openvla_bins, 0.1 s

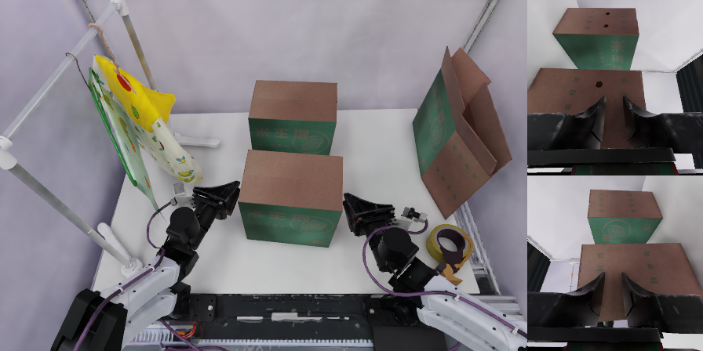R 229 66 848, -16 -78 60, 9 59 80, 32. L -80 34 876, 40 -76 52, -3 -57 -82, 31. Camera 953, -5 -53 -85

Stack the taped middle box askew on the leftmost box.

128 128 128 128 128 128 93 128 128 128 128 128 128 91
